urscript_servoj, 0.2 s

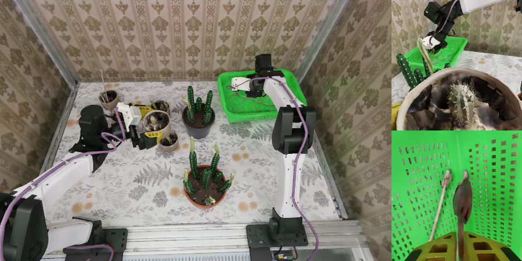R joints 0 137 120 -38 -3 -85, 603 -288 97, 57 5 -82, 82 -7 57, 4. L joints -12 75 40 24 58 11, 310 95 254, 34 -93 -11, -94 -34 -1, 82. Camera -91 -12 840, 54 -3 -84, -3 -100 2
servoj([0.0081, 2.3865, 2.0951, -0.6591, -0.0523, -1.4890]) # right
rq_move(244) # right
servoj([-0.2071, 1.3144, 0.6906, 0.4237, 1.0041, 0.1844]) # left
rq_move(30) # left

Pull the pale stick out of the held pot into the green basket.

servoj([0.0054, 2.3988, 2.0303, -0.6601, -0.0572, -1.4790]) # right
rq_move(255) # right
rq_move(60) # left
